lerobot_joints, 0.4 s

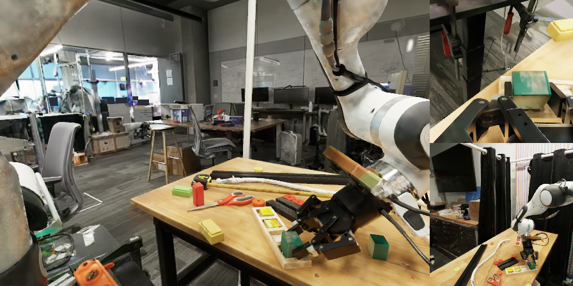R joints -15 48 -8 -95 20 88 -3, 429 -94 31, -63 54 -56, 56 81 15, 37. Camera 61 -304 315, 63 75 -20, 76 -65 -3
{"j1.pos": -15.0, "j2.pos": 48.4, "j3.pos": -7.9, "j4.pos": -94.5, "j5.pos": 20.3, "j6.pos": 88.2, "j7.pos": -2.6, "grip.pos": 46}

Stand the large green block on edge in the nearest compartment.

{"j1.pos": -13.0, "j2.pos": 48.7, "j3.pos": -8.4, "j4.pos": -94.1, "j5.pos": 18.0, "j6.pos": 88.7, "j7.pos": 3.3, "grip.pos": 7}
